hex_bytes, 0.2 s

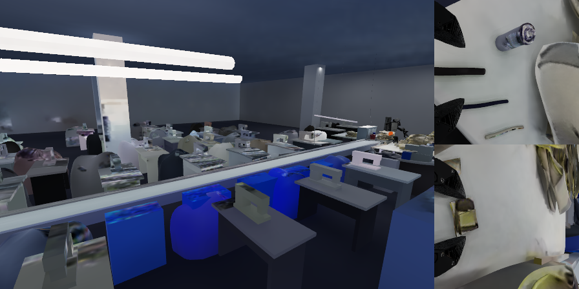R 5551 1347 6440, -63 46 -62, -70 0 71, 60. L 6414 1282 7028, -7 78 -62, -99 0 11, 78. Camera 1355, 0 21 98, 100 0 0

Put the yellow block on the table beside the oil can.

8027FC801800800800CC1800800800800800800274
